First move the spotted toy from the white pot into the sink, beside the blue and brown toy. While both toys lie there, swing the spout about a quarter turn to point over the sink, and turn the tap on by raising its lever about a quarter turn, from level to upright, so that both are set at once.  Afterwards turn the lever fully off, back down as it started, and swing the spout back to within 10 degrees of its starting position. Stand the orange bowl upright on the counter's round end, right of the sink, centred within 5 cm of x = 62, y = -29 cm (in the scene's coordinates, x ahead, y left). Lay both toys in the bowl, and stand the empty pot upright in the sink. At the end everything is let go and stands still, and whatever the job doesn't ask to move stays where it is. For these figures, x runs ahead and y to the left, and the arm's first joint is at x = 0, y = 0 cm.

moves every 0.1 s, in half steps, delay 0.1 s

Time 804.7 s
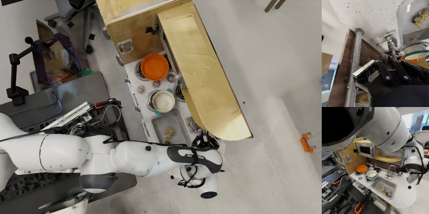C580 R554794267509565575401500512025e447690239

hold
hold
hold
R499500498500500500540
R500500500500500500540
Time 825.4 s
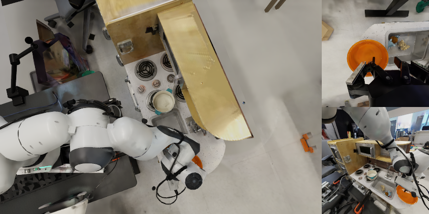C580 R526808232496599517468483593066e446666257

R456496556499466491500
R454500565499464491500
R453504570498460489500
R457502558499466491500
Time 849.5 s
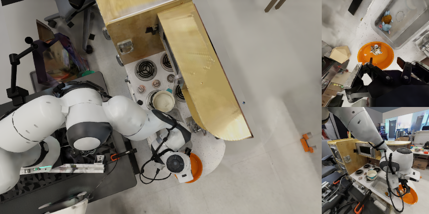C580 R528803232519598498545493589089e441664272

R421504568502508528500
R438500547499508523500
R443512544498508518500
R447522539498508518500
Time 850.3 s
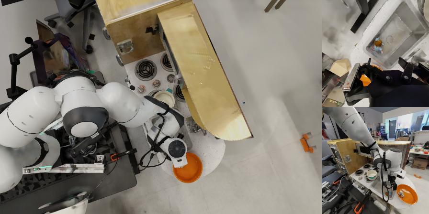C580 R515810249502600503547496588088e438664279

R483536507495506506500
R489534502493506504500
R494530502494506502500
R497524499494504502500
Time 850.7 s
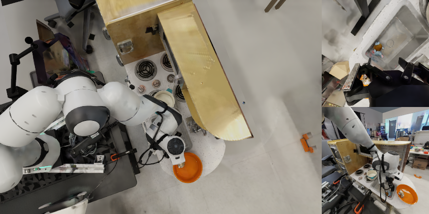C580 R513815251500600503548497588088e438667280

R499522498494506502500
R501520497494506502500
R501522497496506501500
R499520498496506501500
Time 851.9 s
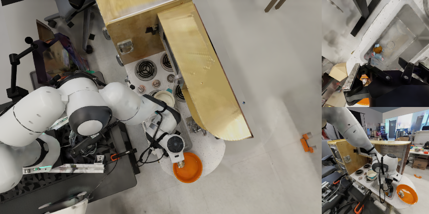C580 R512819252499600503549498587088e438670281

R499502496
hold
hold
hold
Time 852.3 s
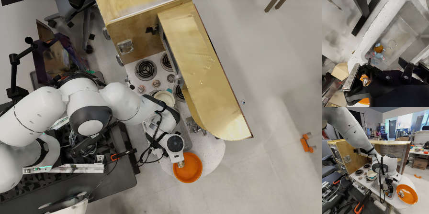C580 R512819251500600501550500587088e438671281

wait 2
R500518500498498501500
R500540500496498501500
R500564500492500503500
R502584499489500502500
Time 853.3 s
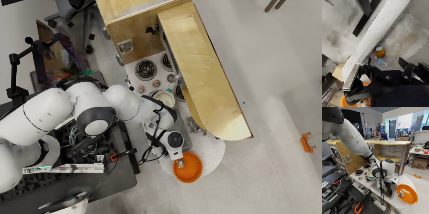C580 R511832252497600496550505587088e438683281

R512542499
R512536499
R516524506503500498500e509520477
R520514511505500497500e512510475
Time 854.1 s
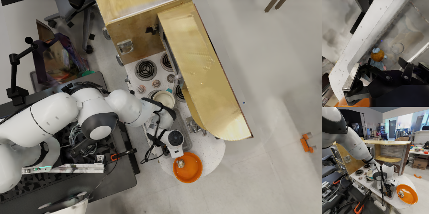C580 R513840254499600496549504587088e439690278

R511498519506500498500
R511498519509500499500
R510498518507500500500e509492482
R507496510
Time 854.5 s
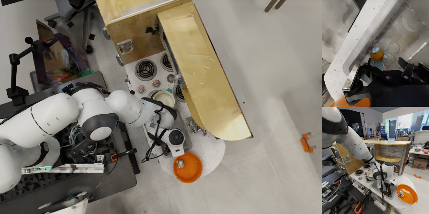C580 R515840256499600498549502587088e439690277

R505496504
R504492502
R502492503
R501492504
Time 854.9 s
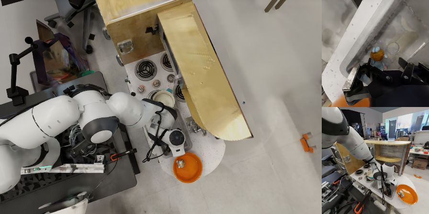C580 R516840257500600500549501587088e440690275

R498492504
R498494501
R497494499
R494496499
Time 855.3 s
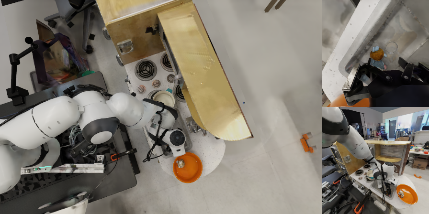C580 R516840258500600500549500587088e440690275

R492498498
R492500498
R492500498
R494498499
R496498501
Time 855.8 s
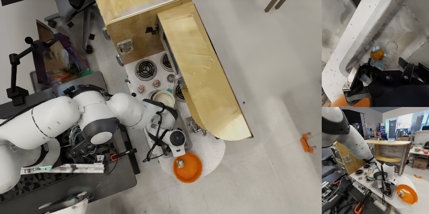C580 R516840257500600501550500587088e440690275

hold
hold
hold
hold
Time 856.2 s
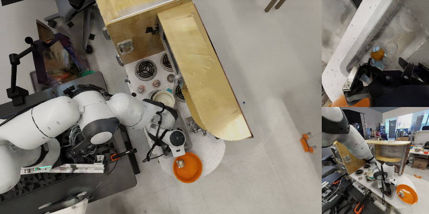C580 R516839257499600501550500587088e440689275

hold
R491500497498494501500
R482500495496488505500
R476500492495484506478
R473500492493482507478
R477500491493484507481
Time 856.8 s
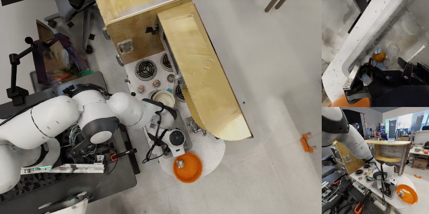C580 R512840257497600499544502590075e440689276

R482498491495486506491
R489498491495492503460
R496496491497496502460
R500496490497498499460e504494495
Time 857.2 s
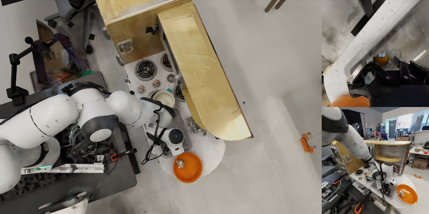C580 R510840257494600498539504592058e440688277

R504496492497498499460e504494492
R504496492497500499460
R507498496499502498460
R507478496501504497460
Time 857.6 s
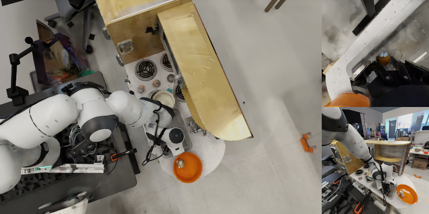C580 R510839256493600496536506593044e440687276

R506456498501504497460
R506414501
R504380502
R502352503
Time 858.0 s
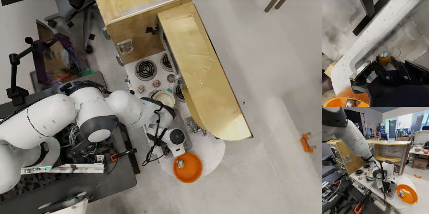C580 R511834256494600497538505592044e440682277

R494338502
R488336501
R482340498
R495374475498494504490
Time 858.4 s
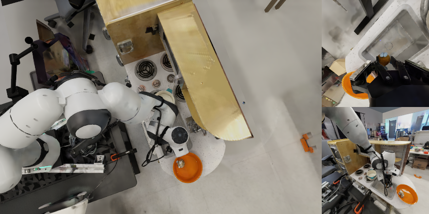C580 R513812256496600497539504592044e438664279

R510406450498492504490
R517442443499492503490
R529472429499490503490
R540492424499488503490
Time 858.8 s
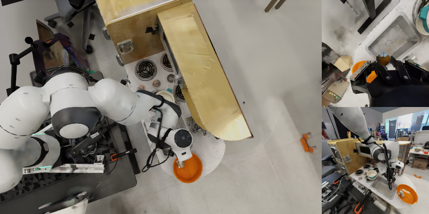C580 R515797250495600496537505593044e436653277

R553500418499486503490
R568504418500486500490
R575508415500484500490
R578514416500484500490
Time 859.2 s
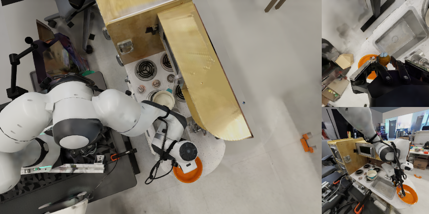C580 R519795239494600497534505594044e439653271

R562518441497486499490e526564475
R563520443497486499490e525568476
R566520441497486499490
R573520436497484499490
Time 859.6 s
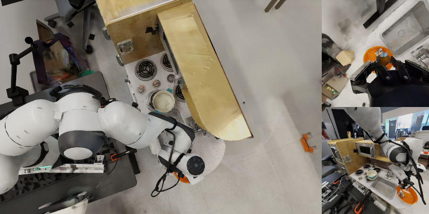C580 R525795228494600497530505595044e442657264

R574538431497484499490
R570558428497484499490
R558562446498486501490
R543582471498488501490
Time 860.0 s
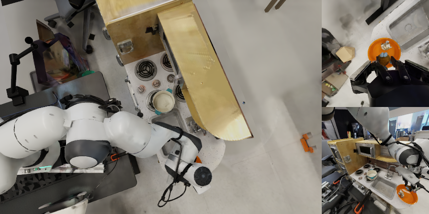C580 R532797217495600496526505596044e445664259

R530592494498490501490
R526582509499492498490
R522580514499492498490
R523570513498494497490
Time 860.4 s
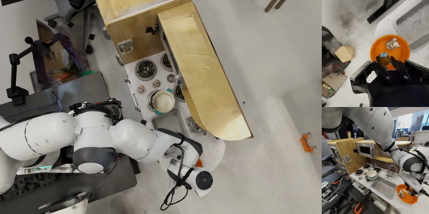C580 R533806214493600496524505597044e447673254

R528556510499496496490
R529550507
R529548507
R527546508
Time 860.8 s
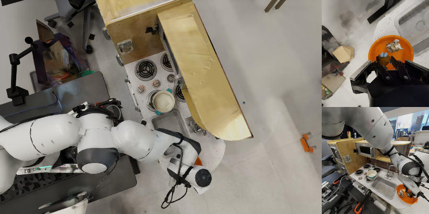C580 R532812215492600496522506597044e447679253

R526544509
R526538509
R526538509498500494490
R526538509498500494490
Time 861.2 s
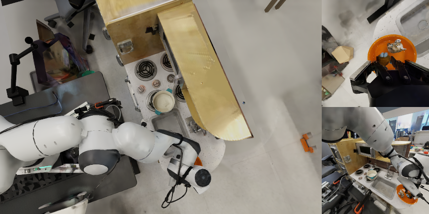C580 R533816215492600496521505598044e447682252

R524540508498500494490
R523538509498500494490
R523532509498500494521
R523526509498500494522e499532484
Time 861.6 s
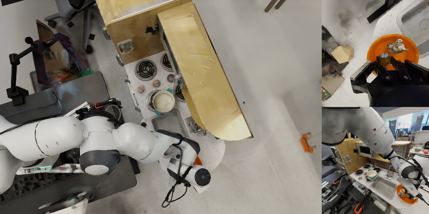C580 R532818215492600496521506598042e447684252

R524522508500500493524e500528486
R524520508498500494516
R521516505499500496507
R518512505
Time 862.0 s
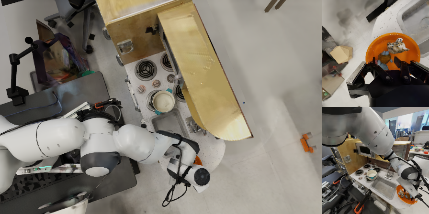C580 R534820215494600496522505597065e447686251

R513506505
R508502502
R503498501
R499496498
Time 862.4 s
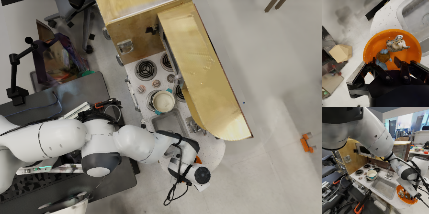C580 R536821216495600496522505597065e447688250

R499496498
R497496499
R497496499
R496496501
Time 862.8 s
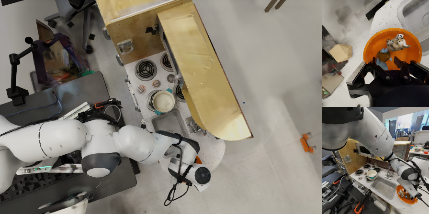C580 R536821216495600496522505597065e447688250

R496496501
R496496501
R496496501
R496496501
R496498501
R496496501
R496496501
R496498501
R496498501
R497498502
R497498502
R497498502
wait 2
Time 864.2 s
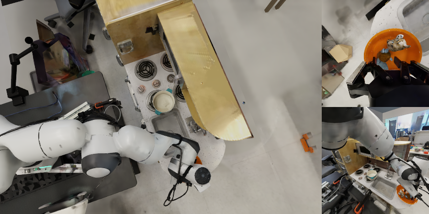C580 R536821215495600496522505597065e447688250

hold
hold
hold
hold
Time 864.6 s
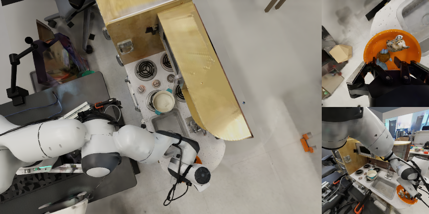C580 R535821216495600496522505597065e447687250

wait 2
R502476499
R502454499
R500410500
R498376504
R480372535500494500474
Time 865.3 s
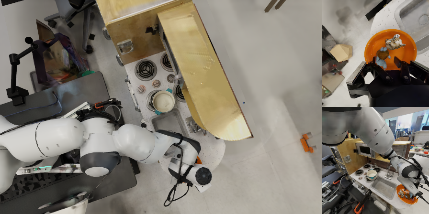C580 R537813216496600496522505597065e447680253

R460382569501488502474
R445422590502486503477
R440456596501484502487
R442482590500486500500
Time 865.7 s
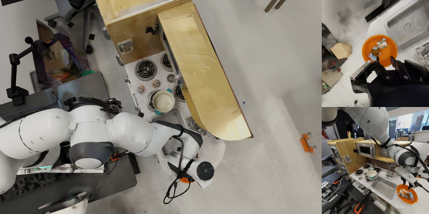C580 R534799226496600497517503599040e446667259

R459496554499490498500
R466500550499490496500
R473498552501490494500
R472494565503488493500
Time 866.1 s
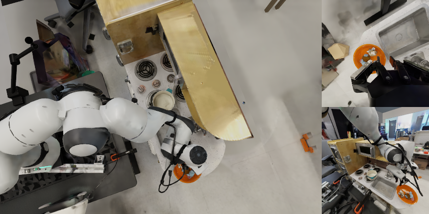C580 R527799238494600496510504599038e442660268

R482492551501492494500
R483490557503492493500e480478538
R482490563503492493500
R479492572503490493500
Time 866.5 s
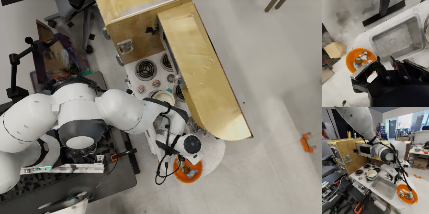C580 R521799250494600497503503600038e439656273

R486492551502494492500
R487494555502492492500
R484494559503492493500
R482494570504490492500
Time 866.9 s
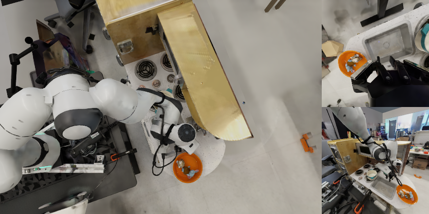C580 R517799259495600497498503600038e436654278

R490492553504494492500
R489492556504494492500
R487492559503492493500
R483492572503490493500
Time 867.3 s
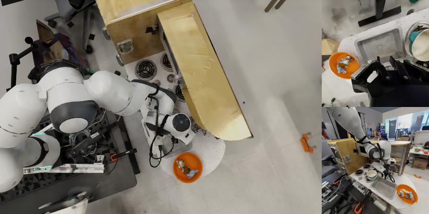C580 R513798269496600498493502600038e433652282

R493494553503494493500
R490494557503494493500
R491494554503494493500
R492494556504494492500
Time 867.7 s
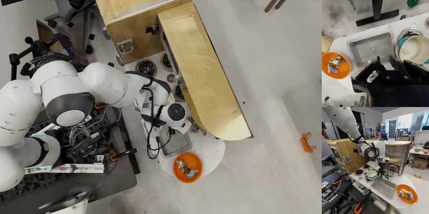C580 R508798280496600498486501599038e430650286

R496494544503496491500
R499494537502498492500e483498521
R501494530503500493500
R505494525503500493500
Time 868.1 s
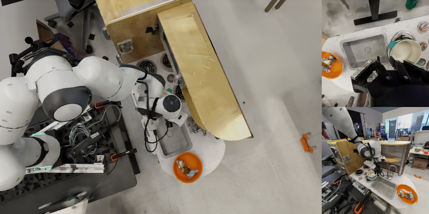C580 R505798288497600499482500598038e427649289

R509494520503500493500
R511494517503502493500
R512496511503502493500
R514496510503502493500
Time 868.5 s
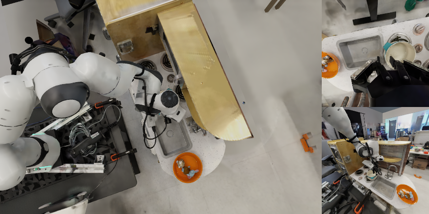C580 R503798292497600499480500598038e425649291

R512496511503502493500
R512496514503502493500
R513496513503502493500
R516496506503504493500
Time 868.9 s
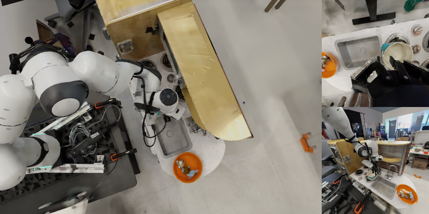C580 R502798294497600500478500598038e425648292

R517496500503504493500
R519496497503506493500
R519496497503506493500
R519496497503506493500
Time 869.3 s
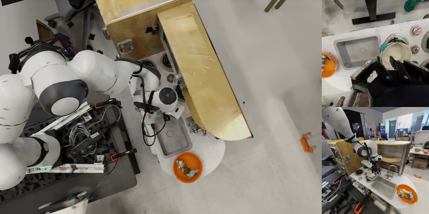C580 R502798295497600500478500598038e424648292

R517498496501504494500
R512498497
R508500497
R505500497
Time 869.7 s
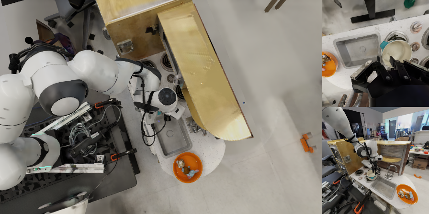C580 R504797295500600501481499598038e424648292

R503502498
hold
hold
hold
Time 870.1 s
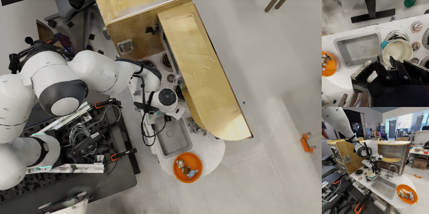C580 R504797295500600501480499598038e425649292

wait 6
R504518502
R507536503
R507552503
R509558506
R510552508
R512546507
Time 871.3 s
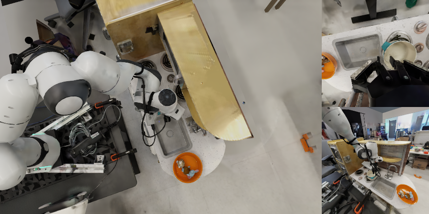C580 R503802294499600499480501598038e425652293

R513540508
R513534508
R513530508
R512524507
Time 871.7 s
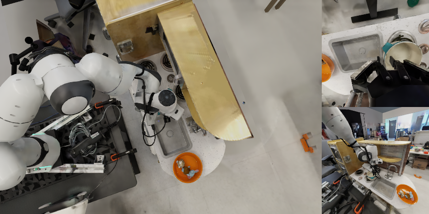C580 R503808294499600499480501598038e427657294

R512524507
R510524508
R510522508
R510518508
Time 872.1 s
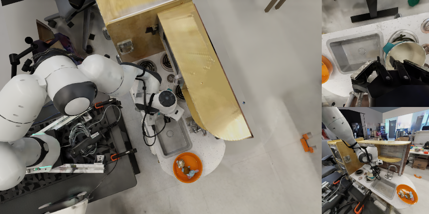C580 R504810294499600499480501598038e427659294

R510512508
R510508508
R508506509
R508506509
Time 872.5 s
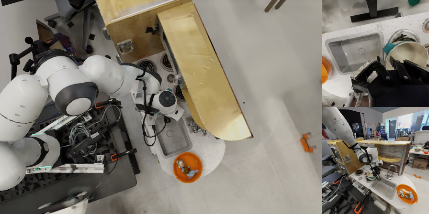C580 R504811294500600499480501598038e428660293

R507506507
R505504504
R503504501
hold
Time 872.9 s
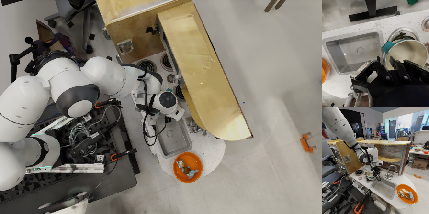C580 R505812295500600500480500598038e429661293

hold
hold
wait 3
R500498500500498500462
R500498500500498500462
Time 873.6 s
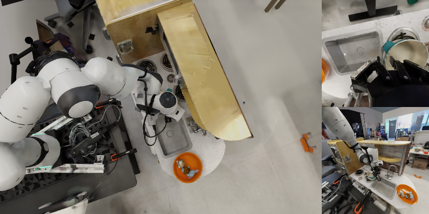C580 R505812295500600501480499598036e429661292

R500498500500500500466
R500498500500500500476
R500498500500500500485
R500498500500500500495
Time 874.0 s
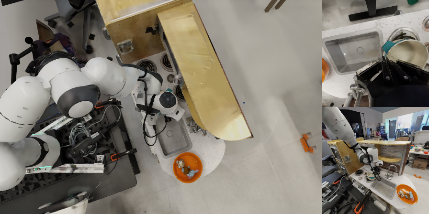C580 R505812295500600501480499598005e429661292

R499480496
R500458493
R510456464498492501497
R517458436498484501497
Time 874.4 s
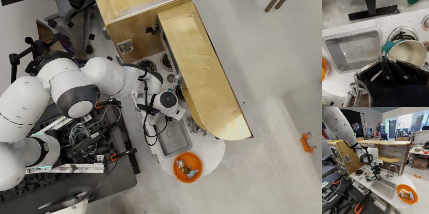C580 R506811296501600501479499598004e429660292

R509466436498486504497
R512476424499482506497
R513482419499480506497
R518484413499476506497
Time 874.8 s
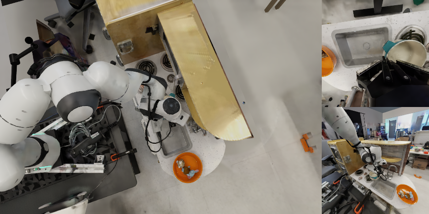C580 R511809287502600500472500596004e431659288

R509484436501482504497
R515486437502480506497
R518488437502478506497
R526490432502474506497
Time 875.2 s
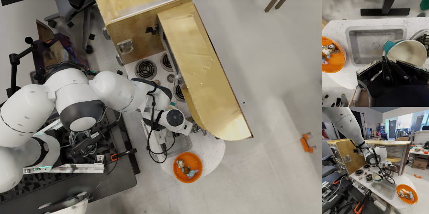C580 R514809274502600499464501593004e435659283

R530496424503474505497
R533504420503474505497
R526508439503480505497e524516457
R516532460502484506497e521536471
